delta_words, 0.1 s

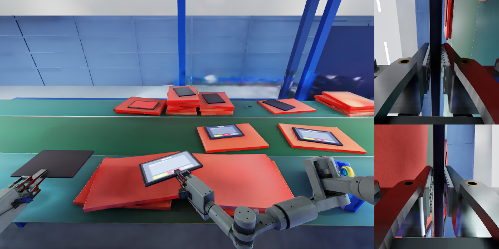R -36 499 468, -53 19 83, -9 -98 17, 10. L -572 490 457, 8 1 100, 1 100 -1, 9. Base. Camera 638, 0 50 87, 100 0 0

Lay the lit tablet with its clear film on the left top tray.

R left 45 down 1 away 13 tipnear 2 ccw 2 tipright 1 close 10 L right 0 tipaway 0 close 9
